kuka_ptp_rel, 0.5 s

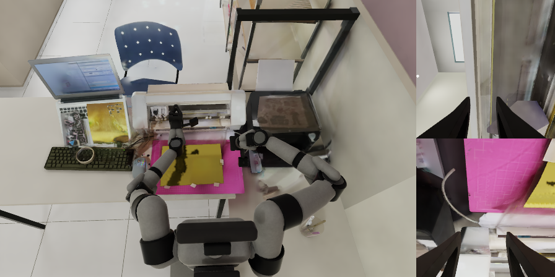R joints -55 56 -61 -109 -66 -36 -50, 472 -153 186, 41 2 -91, -5 100 0, 46. L joints -27 21 -39 -78 -49 32 14, 671 149 225, 100 3 2, 2 1 -100, 27. Camera -89 31 1206, 51 -3 -86, -4 -100 2

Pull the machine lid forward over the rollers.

R: GRIP(47.4)
L: PTP_REL {A1 0.67, A2 -0.05, A3 1.15, A4 -0.40, A5 -0.97, A6 -0.62, A7 -0.68}
L: GRIP(28.1)
